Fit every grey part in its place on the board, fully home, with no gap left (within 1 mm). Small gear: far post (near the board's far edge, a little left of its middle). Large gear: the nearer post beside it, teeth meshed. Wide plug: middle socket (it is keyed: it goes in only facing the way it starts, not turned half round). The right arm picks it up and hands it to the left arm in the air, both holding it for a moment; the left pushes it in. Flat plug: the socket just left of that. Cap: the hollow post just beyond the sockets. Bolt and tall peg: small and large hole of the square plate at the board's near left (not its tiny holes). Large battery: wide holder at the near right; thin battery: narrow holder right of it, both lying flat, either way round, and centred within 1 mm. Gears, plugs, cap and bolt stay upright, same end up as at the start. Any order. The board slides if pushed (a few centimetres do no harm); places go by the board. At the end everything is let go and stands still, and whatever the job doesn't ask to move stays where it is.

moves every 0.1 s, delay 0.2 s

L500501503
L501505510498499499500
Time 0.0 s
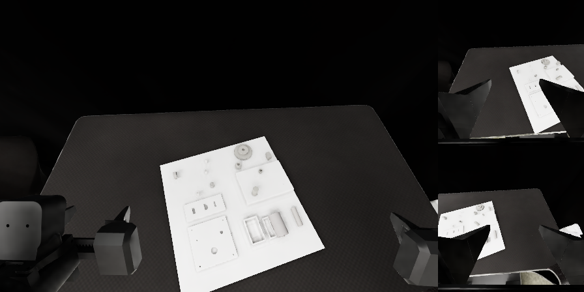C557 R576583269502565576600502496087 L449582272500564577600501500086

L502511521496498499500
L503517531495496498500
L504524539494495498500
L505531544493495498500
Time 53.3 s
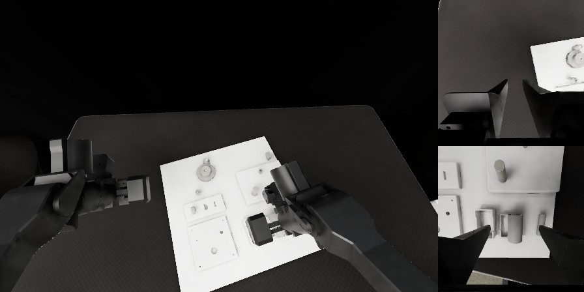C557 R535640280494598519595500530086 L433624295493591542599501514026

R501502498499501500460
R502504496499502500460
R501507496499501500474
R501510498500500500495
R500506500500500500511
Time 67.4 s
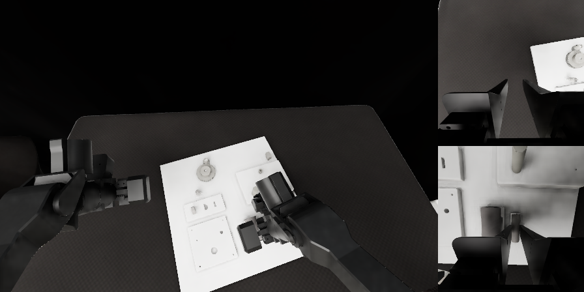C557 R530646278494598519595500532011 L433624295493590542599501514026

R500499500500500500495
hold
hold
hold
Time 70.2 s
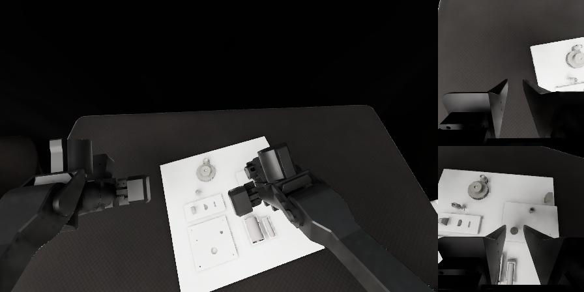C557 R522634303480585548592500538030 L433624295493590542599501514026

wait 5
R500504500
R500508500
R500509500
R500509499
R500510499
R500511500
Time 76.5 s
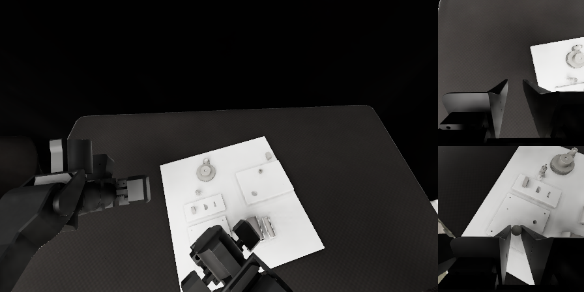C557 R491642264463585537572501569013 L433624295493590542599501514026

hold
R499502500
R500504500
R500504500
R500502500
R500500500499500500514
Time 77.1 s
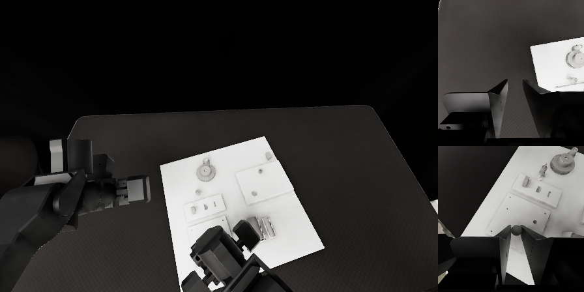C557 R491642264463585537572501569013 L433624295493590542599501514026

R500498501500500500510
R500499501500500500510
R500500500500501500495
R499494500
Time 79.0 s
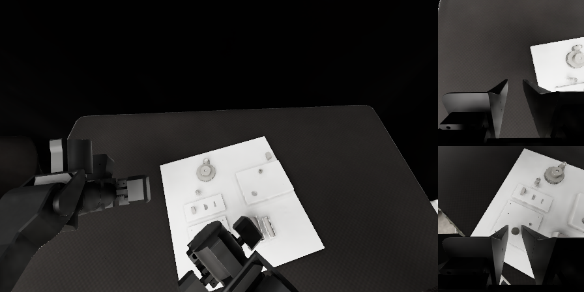C557 R491634264463585537572501569022 L433624295493590542599501514026

R529502569500515500500
R541505580500517500500
R552507582500518500500
R559510576499518500500
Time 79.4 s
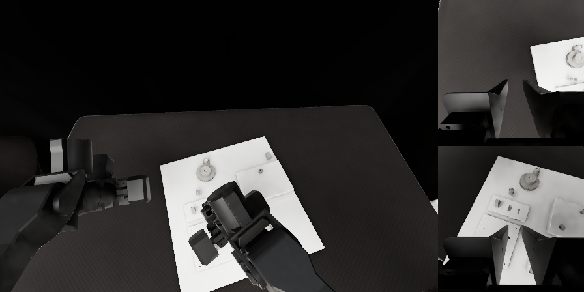C557 R499634285470585543582501557022 L433624295493590542599501514026

R560511564499517499500
R552511548500513499500
R533507528500508500500
R513503511
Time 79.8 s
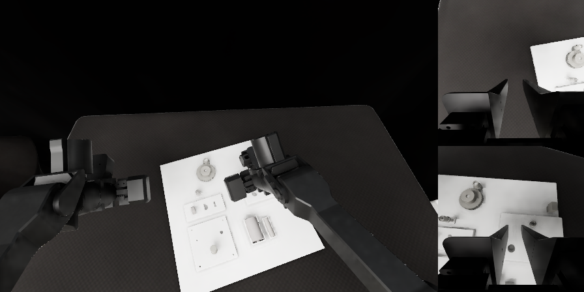C557 R522638314481586548594501535022 L433624295493590542599501514026

R501501502
hold
hold
hold
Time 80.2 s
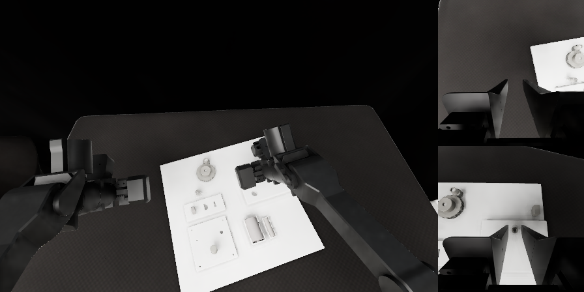C557 R528640319484586549595500531022 L433624295493590542599501514026

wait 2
R501505500
R500509500
R500509499
R500508500
R500508500
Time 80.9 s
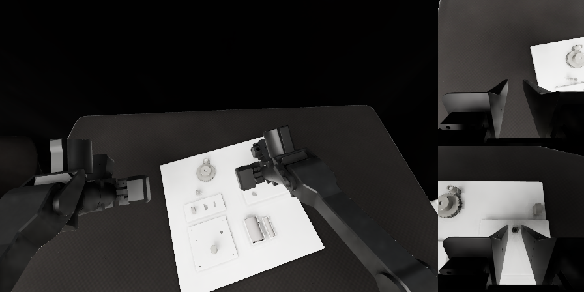C557 R528642319484586549595500531022 L433624295493590542599501514026

R500507500
R500505499500499500495
R500503499500499500495
R500502499500500500479
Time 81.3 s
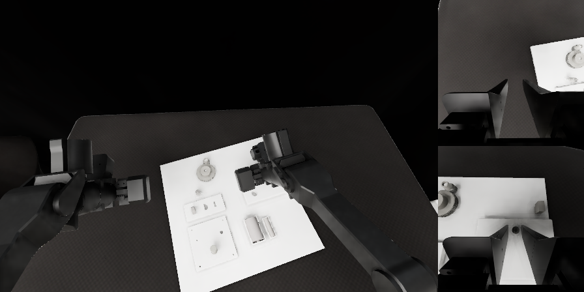C557 R528644319484586549595501531021 L433624295493590542599501514026

R500500500500500500486
R499500500500500499491
R499499500500500500491
R500500499500500500491
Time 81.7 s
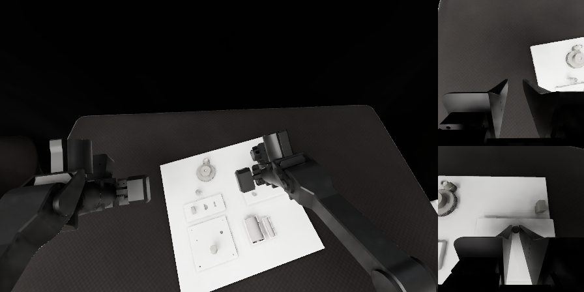C557 R528645319483586549595501531009 L433624295493590542599501514026

R500497499
R500492500
R500488500
R499484500
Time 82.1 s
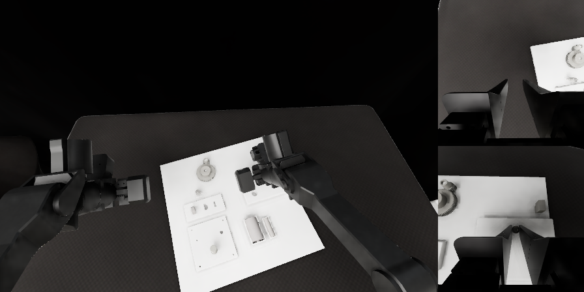C557 R528644319484586549595500531009 L433624295493590542599501514026

R500485500
R500490500
R500496500
hold
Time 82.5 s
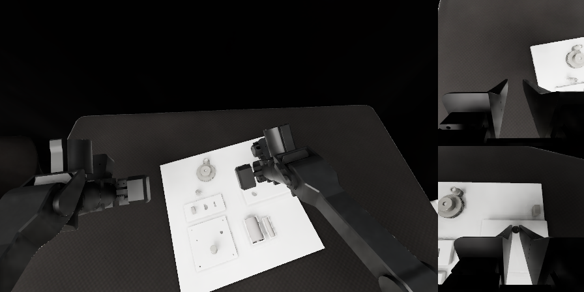C557 R528639319484586549595500531009 L433624295493590542599501514026

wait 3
R495499496500499500491
R482499485500496500491
R466501470500491500491
R453501455500488500491
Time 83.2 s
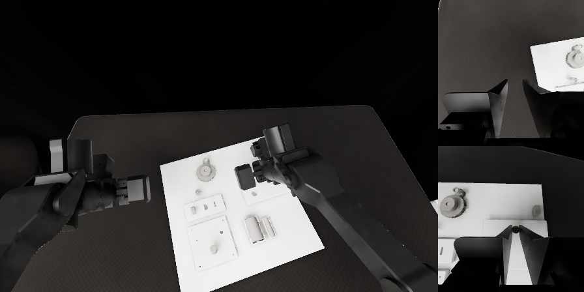C557 R526638318483586549595500532009 L433624295493590542599501514026

R450502444500486500491
R452503436500485500491
R459505435500485500491
R468505439500487500491
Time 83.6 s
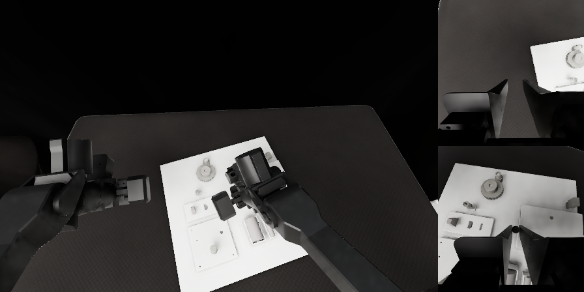C557 R508638299475586545588500548009 L433624295493590542599501514026

R479505451500490500491
R488503469500494500491
R497502487
R501500498
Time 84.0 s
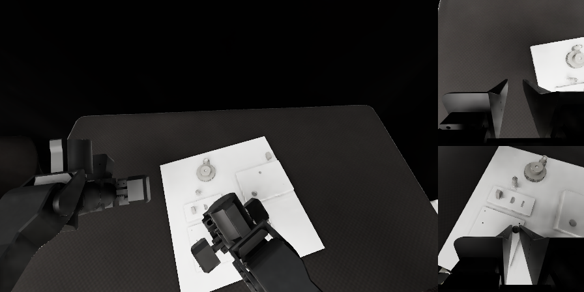C557 R497640277468586541579500562009 L433624295493590542599501514026

R500500500
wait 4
R500503499
R500505499
R501504499
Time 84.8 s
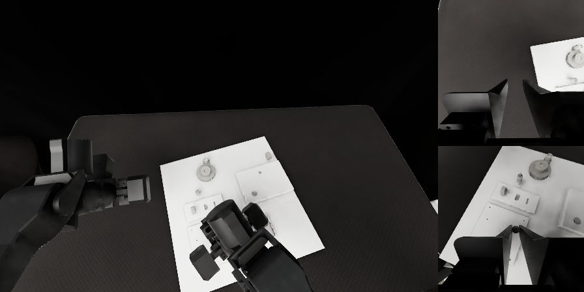C557 R497640275467585540578500563009 L433624295493590542599501514026

R501504500
R500504500
R500504500
R501504500
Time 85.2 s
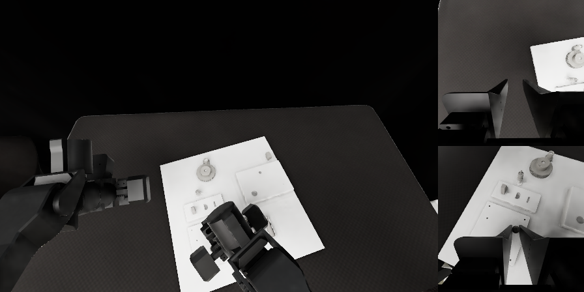C557 R497642274467585540578500563009 L433624295493590542599501514026

R501503501
R502502502
R500501500
R498501498
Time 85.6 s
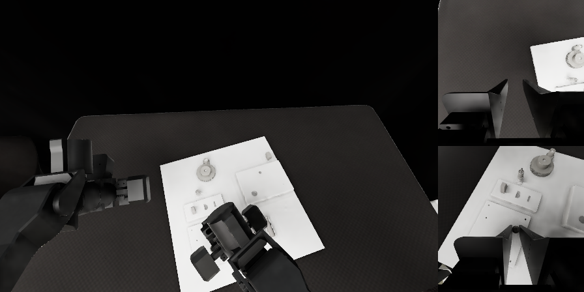C557 R497643275467585540578500562009 L433624295493590542599501514026

R498502498
R501501501
R503502502
R503501502
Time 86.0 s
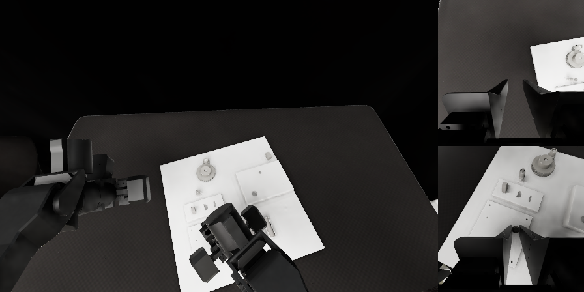C557 R496643274467585540578500563009 L433624295493590542599501514026

R501502501
R499504501
R499504500
R499502500
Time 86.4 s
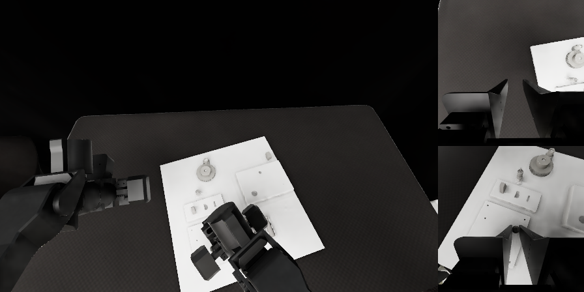C557 R497643275467585541578500562009 L433624295493590542599501514026

hold
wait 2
R501503500
R500505500
R500505500
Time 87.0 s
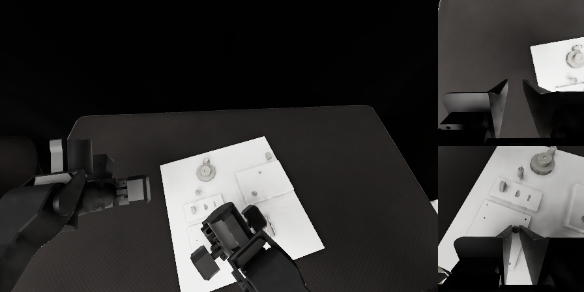C557 R497644275467585541578500562009 L433624295493590542599501514026

R500502500
R500500500500500500514
R500499500500500500511
R500499500500500500510
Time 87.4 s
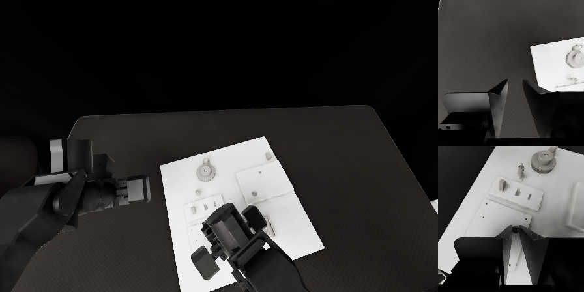C557 R497645275467585541578500562009 L433624295493590542599501514026

R500498500500500500495
R500492500
R500487500
R499486501
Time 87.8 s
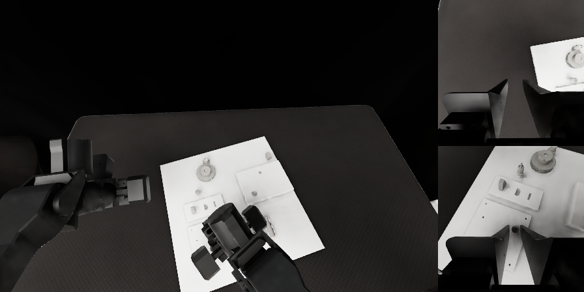C557 R497645275468586540578500562018 L433624295493590542599501514026

R499489501500500501507
R500490500500500501507
R500492501
R500496501
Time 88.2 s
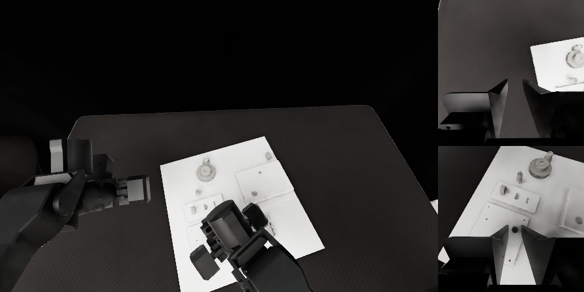C557 R497641275467585540578501562024 L433624295493590542599501514026

hold
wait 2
R504500514502502501500
R518500549507508505500
R542499590514516510500
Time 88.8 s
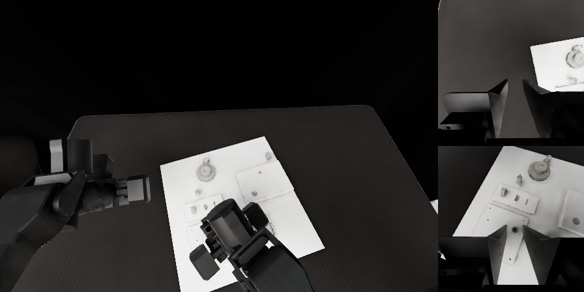C557 R497639276467585541578501562027 L433624295493590542599501514026

R569498614519521512500
R588497613521521510500
R590497590520518507500
R565498555513512503500
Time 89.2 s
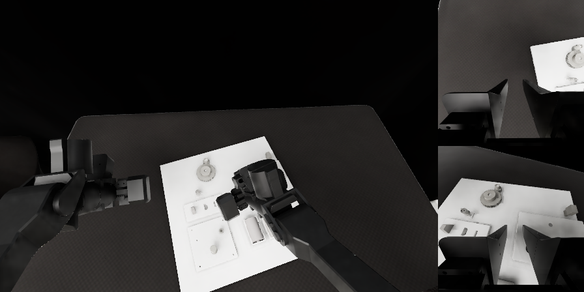C557 R516640311468571563590502543027 L433624295493590542599501514026

R528500521505505501500
R503499504
hold
hold
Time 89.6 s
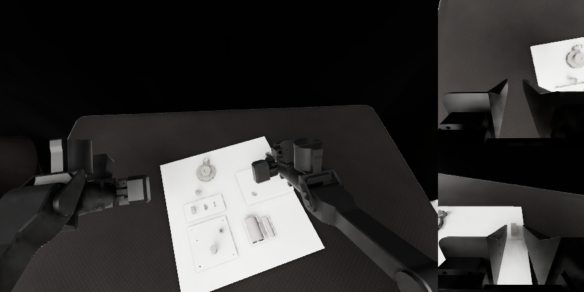C557 R537640331476559577595500530026 L433624295493590542599501514026

hold
hold
R502503500
R501505500501499500500
R502507500
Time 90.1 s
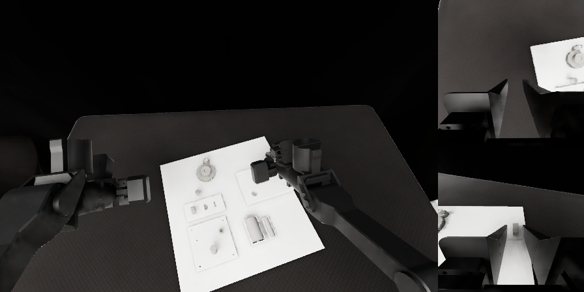C557 R537640331475559577595501530026 L433624295493590542599501514026

R502507500500498500500
R501507500
R500507500
R499506500
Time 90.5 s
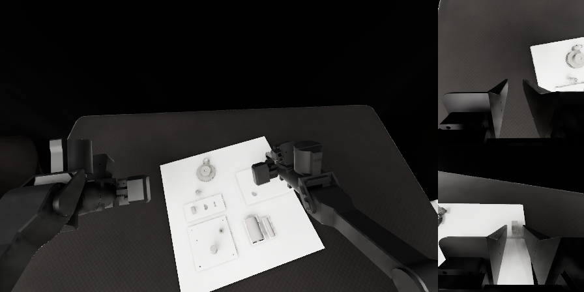C557 R537642331474558577595500532026 L433624295493590542599501514026

R500505500
R500504500500500500490
R500503500500500500490
R500501500500500500482
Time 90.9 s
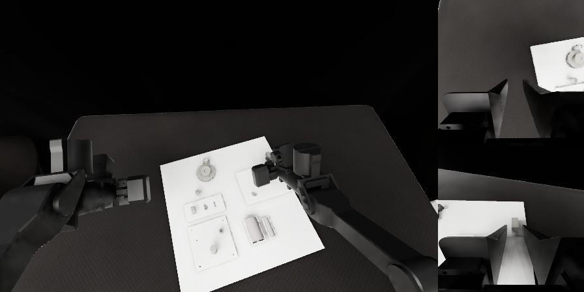C557 R537645331473559577595500532022 L433624295493590542599501514026

R500500500500500500485
R500500500500500500491
R500500500500500500492
R500500500500500500492
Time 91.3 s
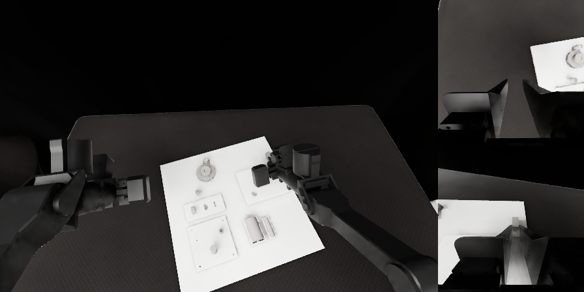C557 R537645331473558577595500532008 L433624295493590542599501514026

R500496500
R500492500
R500489500
R500487500
R500490501
R500496500
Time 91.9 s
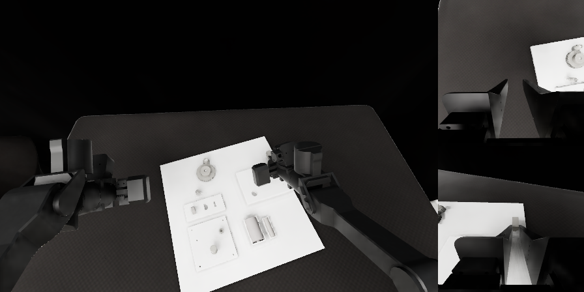C557 R537642331474559576595501532008 L433624295493590542599501514026

hold
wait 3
R492498497
R472494485499501500492
R448490469
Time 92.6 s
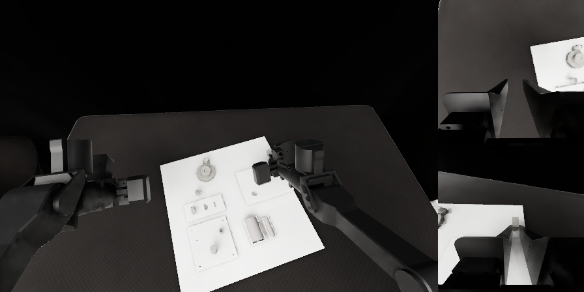C557 R537641331473559577595500532008 L433624295493590542599501514026

R430486452498501500492
R426485438498501500492
R429483428499502500492
R439483425
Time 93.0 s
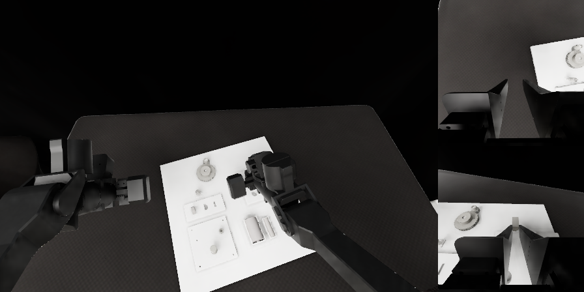C557 R516636316474560576595500532008 L433624295493590542599501514026

R452485430501501501492
R467489444502501501492
R483493465
R495497486
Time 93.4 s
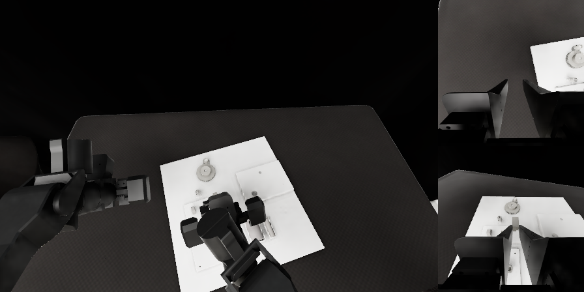C557 R493629288475559577595500530008 L433624295493590542599501514026

R500500497
hold
hold
hold
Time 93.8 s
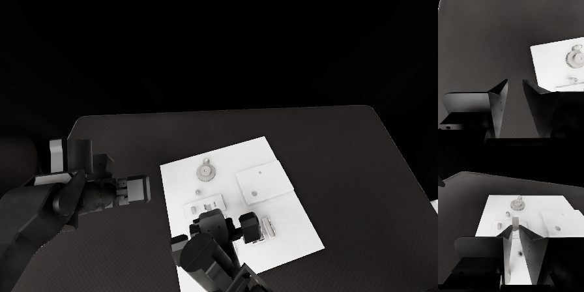C557 R491628282476558578595500530008 L433624295493590542599501514026

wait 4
L506500501499500499500
L523500504496499497500
L545500508492497495500
L564501507489496493500
L576501501486495494500
